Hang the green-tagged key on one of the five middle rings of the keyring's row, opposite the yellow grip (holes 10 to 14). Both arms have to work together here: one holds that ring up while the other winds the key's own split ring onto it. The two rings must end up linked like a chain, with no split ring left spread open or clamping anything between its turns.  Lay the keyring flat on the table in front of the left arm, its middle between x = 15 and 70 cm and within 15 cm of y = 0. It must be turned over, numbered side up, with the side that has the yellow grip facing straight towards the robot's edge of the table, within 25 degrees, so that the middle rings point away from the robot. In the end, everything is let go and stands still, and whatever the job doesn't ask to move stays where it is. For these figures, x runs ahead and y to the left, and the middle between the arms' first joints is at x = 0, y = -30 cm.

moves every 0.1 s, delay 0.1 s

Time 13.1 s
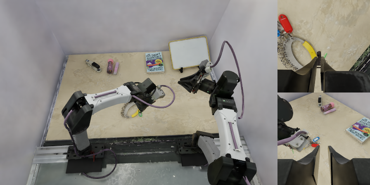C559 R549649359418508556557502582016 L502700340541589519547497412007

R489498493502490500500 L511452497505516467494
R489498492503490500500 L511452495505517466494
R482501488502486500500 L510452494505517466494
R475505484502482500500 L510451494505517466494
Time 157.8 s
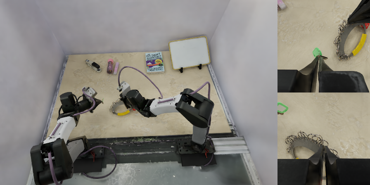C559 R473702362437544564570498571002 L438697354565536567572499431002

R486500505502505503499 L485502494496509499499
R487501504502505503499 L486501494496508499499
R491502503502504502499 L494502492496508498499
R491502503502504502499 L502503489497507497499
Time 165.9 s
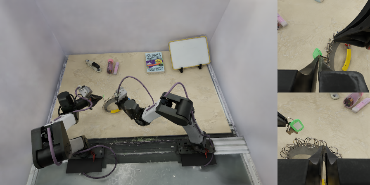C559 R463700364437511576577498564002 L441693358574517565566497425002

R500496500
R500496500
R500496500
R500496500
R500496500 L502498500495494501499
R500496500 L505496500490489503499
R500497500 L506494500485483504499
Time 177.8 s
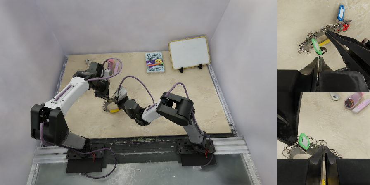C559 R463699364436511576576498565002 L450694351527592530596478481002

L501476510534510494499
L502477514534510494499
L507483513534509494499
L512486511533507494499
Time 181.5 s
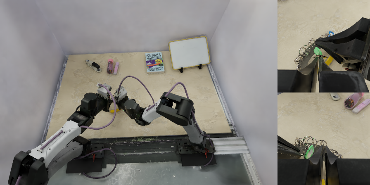C559 R463699364436511576576498565002 L456694352542545579590492457002

L499510497497499501499
L499507498
L499503499
hold
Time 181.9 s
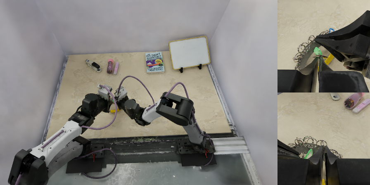C559 R463699364436511576576498565002 L456696351541547578590492457002

hold
hold
hold
L499501503
L499502506
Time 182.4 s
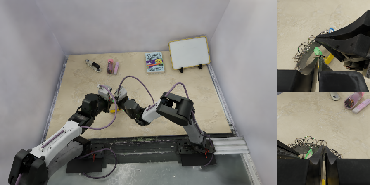C559 R463699364436511576576498565002 L456696351541547578590492458002

L499502506
L499501508
L498499509
L499498509
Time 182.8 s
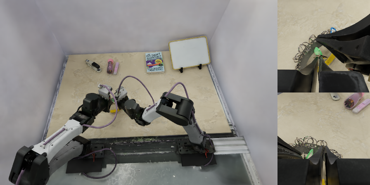C559 R463699364436511576576498565002 L455698352539549578591492459002

L500498509502502499499
L501497509502503499499
L501497508502503499499
L501498509502503500499
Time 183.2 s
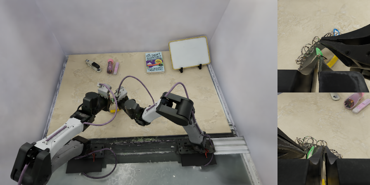C559 R463699364436511576576498565002 L454699354539549578591490461002

L502497510503504500499
L502496509503504500499
L502494507503503500499
L503492505504503500499
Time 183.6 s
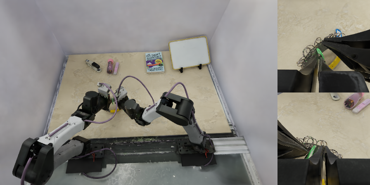C559 R463699364436511576576498565002 L454701356539550578591490460002

L503492504503503500499
L503492504503503500499
L503493503503503500499
L502493504503503500499
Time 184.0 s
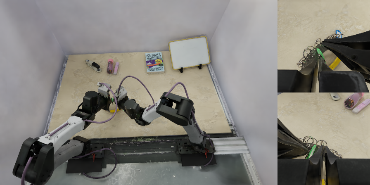C559 R463699364436511576576498565002 L454700356540549578591491459002

L501494504502502500499
L501495503
L501496503
L501495502
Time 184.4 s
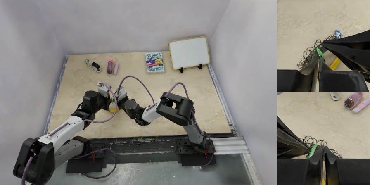C559 R463699364436511576576498565002 L454700356541548578590492457002

L501496502
L500498501
hold
hold
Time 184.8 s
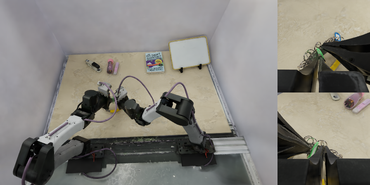C559 R463699364436511576576498565002 L455699357541547578590492457002

hold
L499501502
L499502505
L497502507
L495501507
L494498507
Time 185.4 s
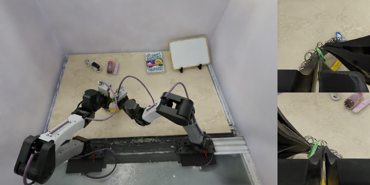C559 R463699364436511576576498565002 L453700358541549577590491458002

L494496507
L494496506
L492497506
L493498504
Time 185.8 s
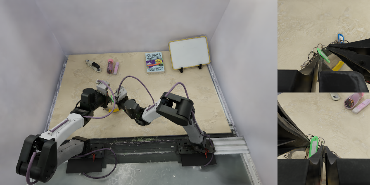C559 R463699364436511576576498565002 L452699359542548577590490457002

L495499504
L496500503
L496500503
L496500503
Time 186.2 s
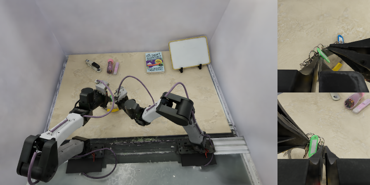C559 R463699364436511576576499565002 L452699359543548577589490456002

L495500503
L496500503
L496500503
L496500503
L500500500500500500499
hold
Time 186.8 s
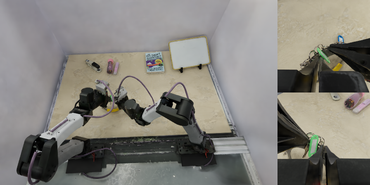C559 R463699364436511576576499565002 L452699359544547577589490456002

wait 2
L501499500495500502499
L502499501490501504499
L503499501485501506499
L504503497482501507499
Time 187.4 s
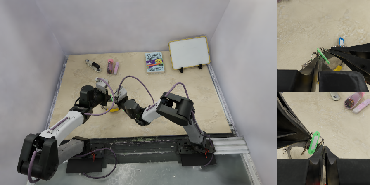C559 R463699364436511576576499565002 L452695363542550576590491457002

L504511490478502508499
L504516486476503508499
L505517485476504507499
L504517484477504506499
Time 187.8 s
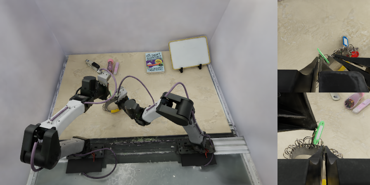C559 R463699364436511576576499565002 L451695366537563568591491459002

L502515483482504504499
L499513483487504503499
L497511482490503501499
L496508484492503500499
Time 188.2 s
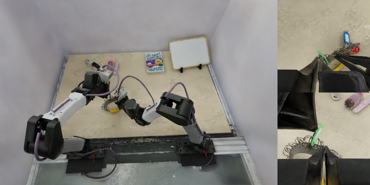C559 R463699364436511576576499565002 L450697365535571561591491459002

L495506485493503499499
L496504485494503499499
L501503485495504498499
L506502485495504497499
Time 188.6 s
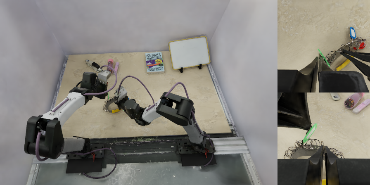C559 R463699364436511576576499565002 L446698365533573560591492460002

L508501485495504497499
L508501485495504496499
L508501485495504496499
L508501486495504496499
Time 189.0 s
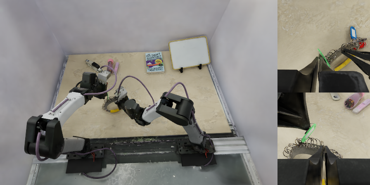C559 R463699364436511576576499565002 L446698364533573559591492459002

L507501487496503497499
L506500490497502498499
L504500494
L502501496
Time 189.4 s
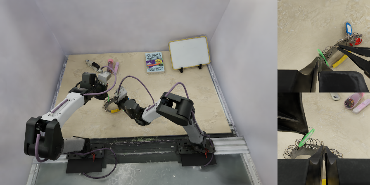C559 R463699364436511576576499565002 L448698362536574557590489457002

L501502498
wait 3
L500498500
L498496500
L497494500
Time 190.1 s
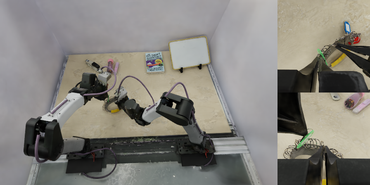C559 R463699364436511576576499565002 L448698361537574556590488457002

L496491501
L495487503
L496486504
L495484505
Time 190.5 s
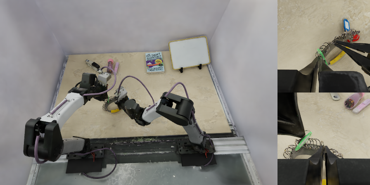C559 R463699364436511576576499565002 L448697360537575554589487457002

L493485505
L493486505
L492485505504500500499
L493485505505501500499
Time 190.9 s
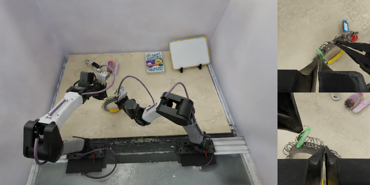C559 R463699364436511576576499565002 L447695360537575555590486458002

L493485505506502500499
L493486506507502500499
L493486507508503500499
L493488506509503500499
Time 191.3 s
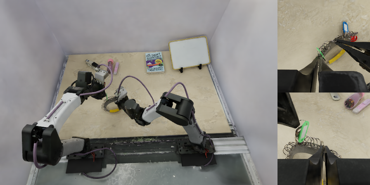C559 R463699364436511576576499565002 L446692360538572557589487457002

L493488506510504500499
L493489506510504500499
L493492506510504500499
L493494506510504500499
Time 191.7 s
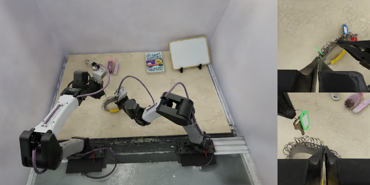C559 R463699364436511576576499565002 L444688361540568562588490454002

L493494506510504500499
L494494507510503500499
L494492507510503500499
L494492507511504500499
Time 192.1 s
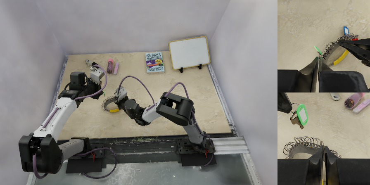C559 R463699364436511576576499565002 L443686361542563565587492451002

L494493507510504500499
L495496506508503501499
L497498506506502501499
L497500505505502501499
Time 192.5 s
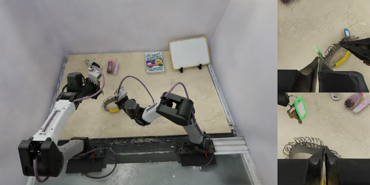C559 R463699364436511576576499565002 L442684362544559568586494449002

L497501505504501501499
L497501505503501501499
L497500504503500501499
L498500503
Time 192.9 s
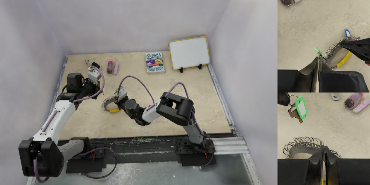C559 R463699364436511576576499565002 L442684363544558569585496448002

L499501502
hold
hold
hold
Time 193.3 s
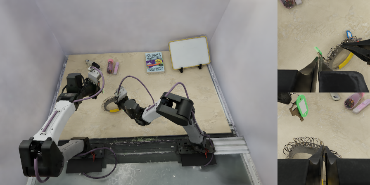C559 R463699364436511576576499565002 L441684363544557569585497448002

R500499500 L497495499504504495499
R500498500 L494490499509508491499
R500497500 L492485498514512487499
R500497500 L496480498517516485499
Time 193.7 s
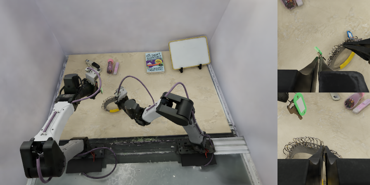C559 R463699364436511576576499565002 L437683363548551571585495447002

R502492499 L501477498519519484499
R503487498 L503475498520521484499
R505483497 L504476496520521483499
R506483497 L503476496520522483499
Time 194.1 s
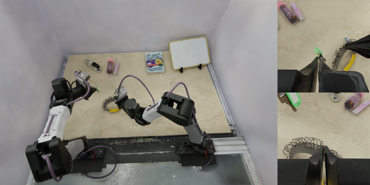C559 R463695364436509576576499565002 L435677364563529572577494436002

R508487496 L506484496514518487499
R510493496499501497499 L508488496508513492499
R511496495498501496499 L510491496504509495499
R512497495498501495499 L508496496500505497499
